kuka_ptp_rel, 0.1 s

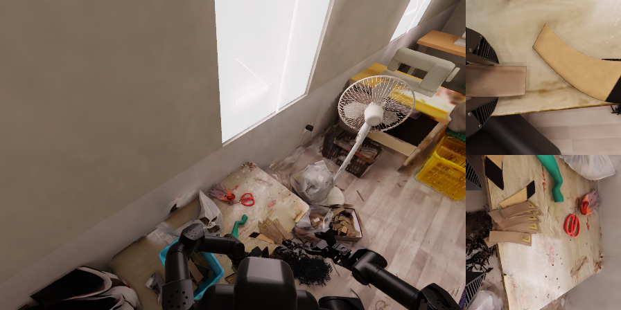R joints 15 -89 19 -119 -65 10 5, 410 -295 234, 57 47 -67, 64 -77 0, 88. L joints -66 20 -113 -87 109 49 42, 278 48 16, 0 0 -100, -78 -62 0, 41. Camera -62 69 1410, 66 4 -75, 6 -100 0

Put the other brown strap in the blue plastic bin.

R: GRIP(87.6)
L: PTP_REL {A1 -0.89, A2 0.70, A3 0.62, A4 -1.70, A5 1.76, A6 0.55, A7 1.51}
L: GRIP(0.0)
